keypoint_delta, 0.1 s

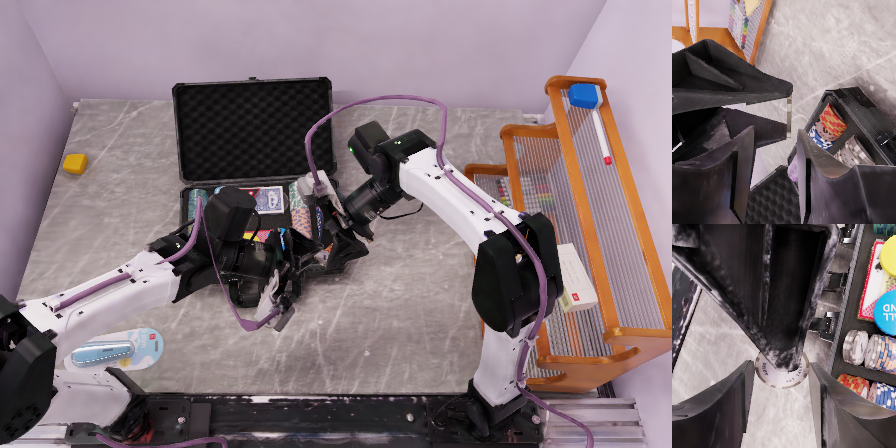R 21 786 417, -73 57 -38, -34 18 92, 38. L -2 777 406, 89 45 5, -42 86 -30, 29. Camera 953, 4 86 52, 100 -5 0

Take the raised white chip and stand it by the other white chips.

R501500500496503514505498491 L503510499498506498502499502
